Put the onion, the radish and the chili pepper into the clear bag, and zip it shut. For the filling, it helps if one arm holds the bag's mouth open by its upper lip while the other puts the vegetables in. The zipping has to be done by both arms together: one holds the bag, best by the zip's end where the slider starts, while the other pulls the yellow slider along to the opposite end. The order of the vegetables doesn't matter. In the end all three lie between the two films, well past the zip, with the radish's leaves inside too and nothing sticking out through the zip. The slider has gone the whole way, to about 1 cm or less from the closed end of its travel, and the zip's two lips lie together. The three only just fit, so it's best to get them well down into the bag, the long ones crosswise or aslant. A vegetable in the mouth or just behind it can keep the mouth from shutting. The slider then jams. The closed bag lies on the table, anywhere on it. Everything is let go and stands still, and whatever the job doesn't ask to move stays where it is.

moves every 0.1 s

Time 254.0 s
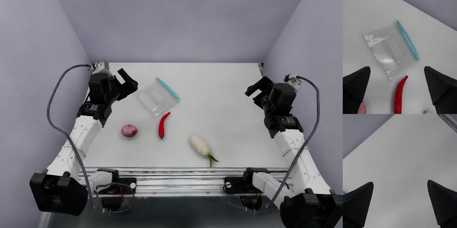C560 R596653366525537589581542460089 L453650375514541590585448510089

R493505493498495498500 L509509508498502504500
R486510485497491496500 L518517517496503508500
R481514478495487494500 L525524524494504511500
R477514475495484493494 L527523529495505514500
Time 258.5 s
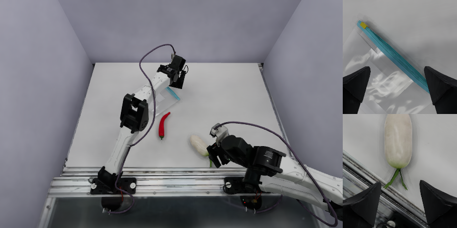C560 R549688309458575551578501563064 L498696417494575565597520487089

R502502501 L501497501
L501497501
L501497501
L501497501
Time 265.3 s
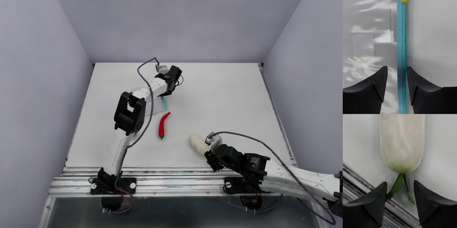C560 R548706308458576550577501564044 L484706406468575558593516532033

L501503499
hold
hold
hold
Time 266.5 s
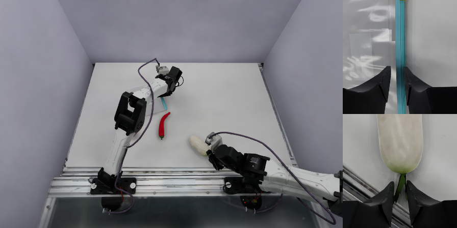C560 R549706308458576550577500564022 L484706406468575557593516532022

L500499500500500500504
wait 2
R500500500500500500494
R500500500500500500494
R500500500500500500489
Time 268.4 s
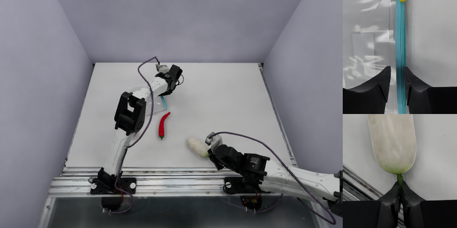C560 R549706308458576550577500564005 L484703406468575558593516532022

L497466496499507497500
L493469490497514495500
L493464488497521491500
L492461489497526487500
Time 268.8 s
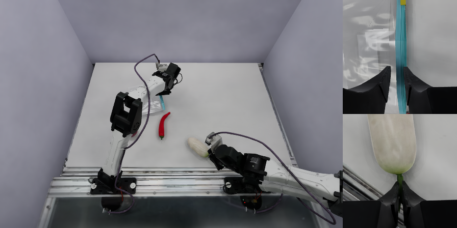C560 R549706308458576550577500564005 L483699402475579556597515521022

L492459495499528484500
L495462497500530483500
L499467495500531483500
L502470492499533484500
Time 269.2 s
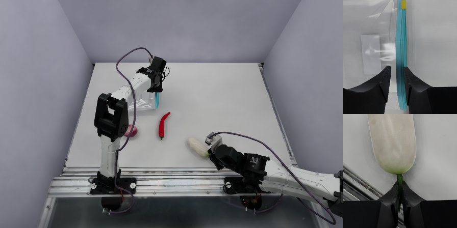C560 R549706308458576550577500564005 L478690400498583556600503500022

L503469491500533484500
L502467490500534483500
L501466488500534483500
L500466485499534483500
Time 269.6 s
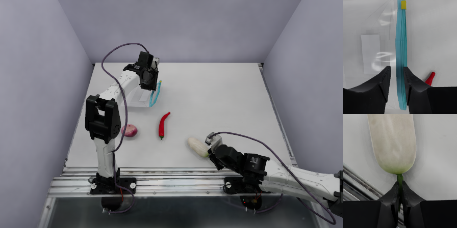C560 R549706308458576550577500564005 L476685398522584550596490476022

L500466483499534483500
L502462483500535483500
L502459482501535482500
L502461481500535482500
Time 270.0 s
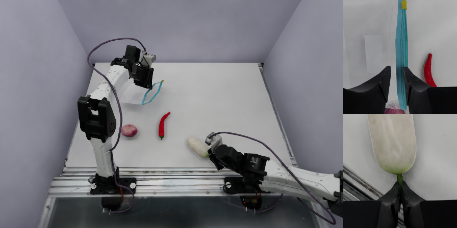C560 R549706308458576550577500564005 L473677396543581540585478453022

L502467478498535482500
L502475477496535482500
L501482474493535482500
L503491475493527485500
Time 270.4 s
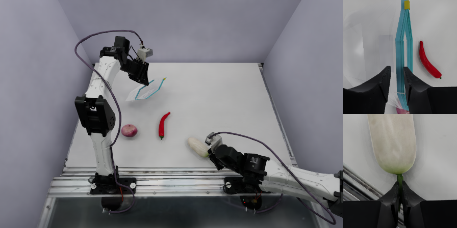C560 R549706308458576550577500564005 L471668394560575526567470432022

L506494477494519488500
L508496479496512490500
L509494486498508491500
L508493492500506491500
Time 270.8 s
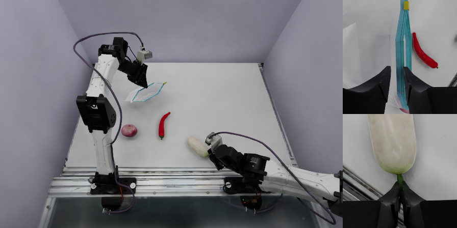C560 R549706308458576550577500564005 L471668390564575517560465428022

L508493494500505491500
L507494495500504492500
L505495496500502493500
L503496497499501495500
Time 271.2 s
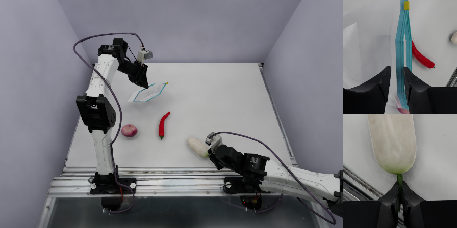C560 R549706308458576550577500564005 L472667389568571514555462426022

L502497499
L501493501
L501495501
L500495502
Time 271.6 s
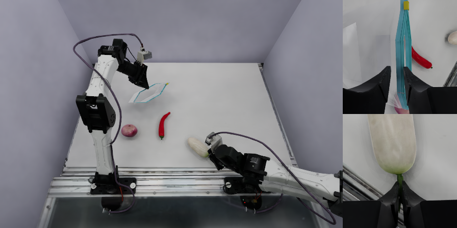C560 R549706308458576550577500564005 L473668388571570513554459426022

L499496502
L499496502
hold
hold
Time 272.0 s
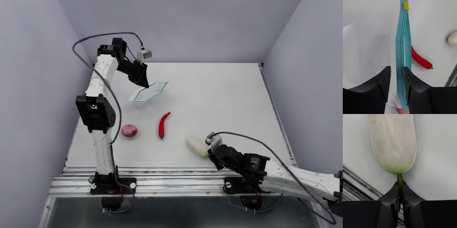C560 R549706308458576550577500564005 L473666389571569514554460426022

hold
hold
hold
hold
hold
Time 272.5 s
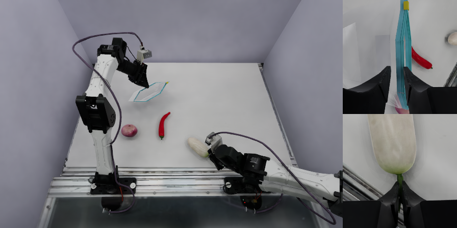C560 R549706308458576550577500564005 L473666389571569514554460426022

hold
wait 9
R498477501498503502490
R496454502495505505495
R490435504494507507495
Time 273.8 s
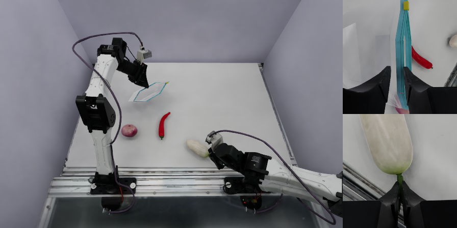C560 R548700309459576550579502562005 L473666389571570514554460426022

R484426506493508510495
R479440506489510511495
R475455506485512512495
R469470508484513513495
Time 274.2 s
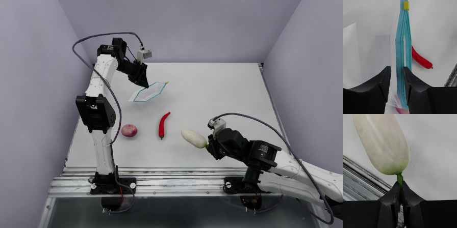C560 R541682313455574550584516552005 L473666389570570514554460426022

R462473510485513515495
R465476509488511515495
R461470513490512518495
R457466516491513520495
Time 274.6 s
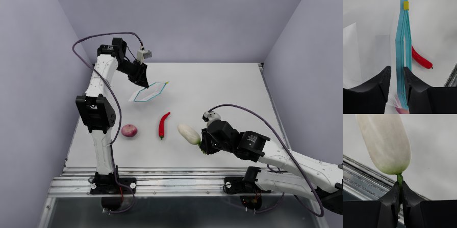C560 R532680315456578544588528538005 L473666389570570514554460426022

R459467516493511518495
R456467517493512519495
R455466518492513520495
R459467517493512518495
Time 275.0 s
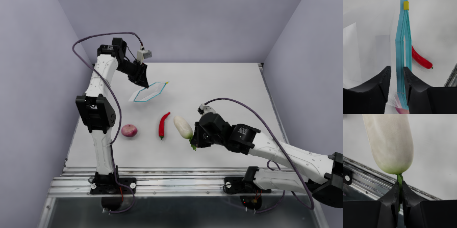C560 R522675319452576543588541524005 L473666389570570514554460426022

R456466518492512519495
R456465519492513519495
R460467517493511518495
R458466518492512519495
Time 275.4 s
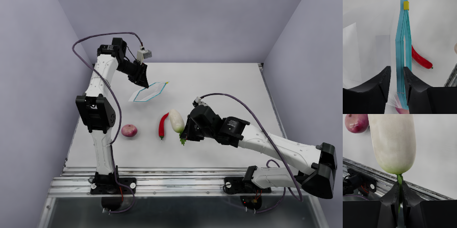C560 R511671323449574543584553509005 L473666389570570514554460426022

R457465518492513519495
R460466517493511518495
R457465518492512519495
R457465517492512519495
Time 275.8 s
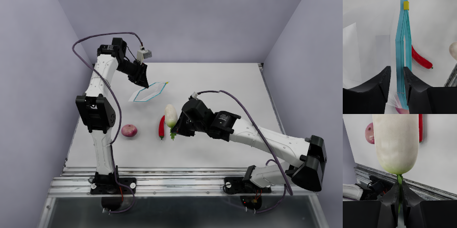C560 R502667327446572544579561496005 L473666389570570514554460426022

R460466515493511518495
R458465516492511518495
R457465516491512519495
R459466514493510517495
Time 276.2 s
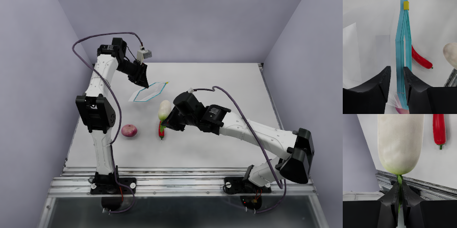C560 R491661334443569545568570478005 L473666389570570514554460426022

R458466514492511518495
R461468513492510517495
R463467514493510517495
R472471510496508513495
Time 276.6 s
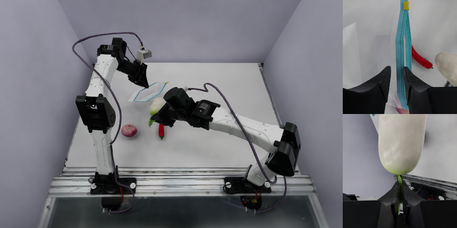C560 R481657338440566545557575466005 L473666389570570514554460426022

R477476510496506512495
R480478512497506511495
R481479514498506510495
R483481514499505510495
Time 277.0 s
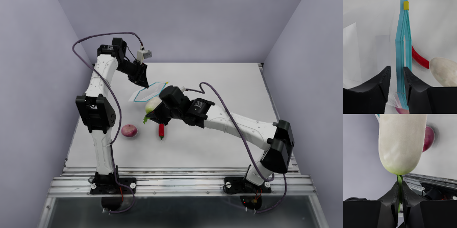C560 R476656340439565545550576458005 L473666389570570514554460426022

R485480513499504509495
R486479512500503509495
R485478512500503509495
R487479512500503509495
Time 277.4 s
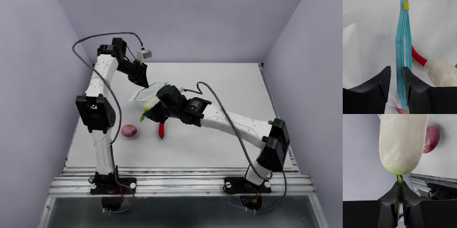C560 R474656341439564546547576455005 L473666389570570514554460426022

R488480512500503508495
R490480510501502507495
R492480509502501507495
R494481507502500506495
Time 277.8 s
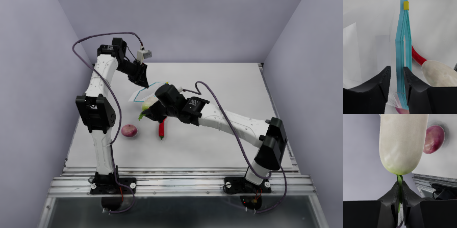C560 R472656343439564546544576453005 L473666389570570514554460426022

R494481506502500506495
R495482506502500505495
R494482505502500505495
R495484505502500505495
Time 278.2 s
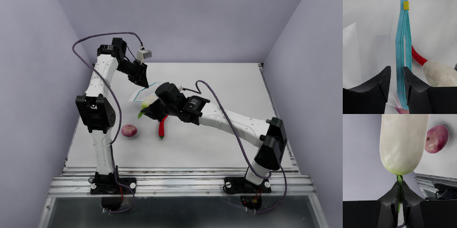C560 R471653344437562547541578453005 L473666389570570514554460426022

R496489503502500503495
R498496501
hold
hold
